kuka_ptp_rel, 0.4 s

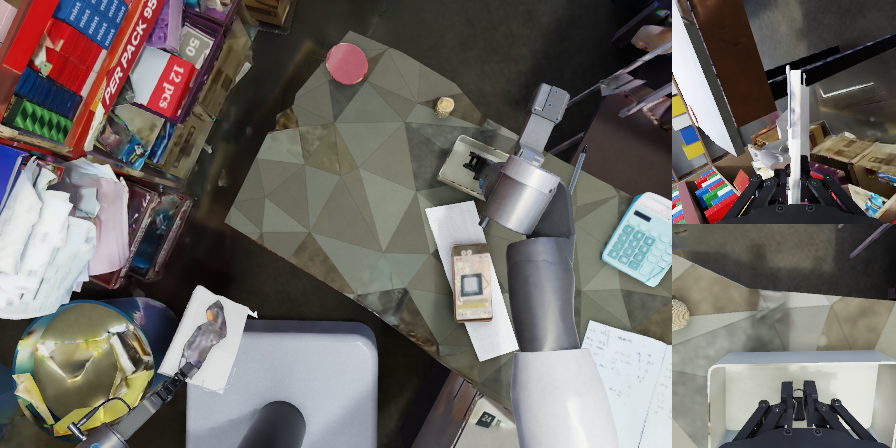R joints 56 36 -60 -47 109 48 -46, 570 -407 683, 27 -12 -96, -42 -91 0, 9. L joints 29 54 39 -118 78 7 -8, 236 90 668, 58 -57 -58, -30 51 -80, 9. Camera 453 -200 1504, 3 5 -100, 0 -100 -5

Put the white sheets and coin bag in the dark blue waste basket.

R: PTP_REL {A1 -0.17, A2 -0.36, A3 -0.50, A4 1.10, A5 -0.97, A6 -0.38, A7 1.79}
R: GRIP(25.3)
L: PTP_REL {A1 3.93, A2 9.10, A3 -3.59, A4 -1.84, A5 -3.31, A6 0.83, A7 -2.01}
L: GRIP(0.0)
